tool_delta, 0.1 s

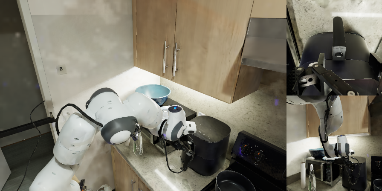R 258 758 858, 28 94 21, -61 1 79, 77. Camera 986, 0 42 91, 100 0 0

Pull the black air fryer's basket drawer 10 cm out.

R491499515499497502499
